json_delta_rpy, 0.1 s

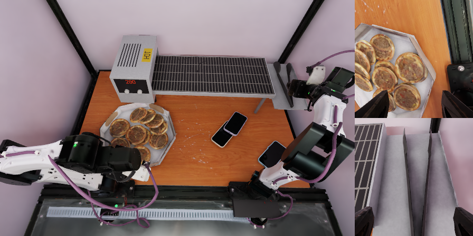R 395 -500 242, 81 -5 -58, -8 -100 -3, 75. L 47 170 223, 27 -24 -93, -91 24 -33, 50. Camera -147 1 851, 52 2 -85, 2 -100 -2

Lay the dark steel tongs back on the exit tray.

{"right": {"position": {"x": -2.6, "y": 0.6, "z": 0.7}, "rotation": {"roll": 0.0, "pitch": -0.2, "yaw": -0.1}, "grip": 0.85}}
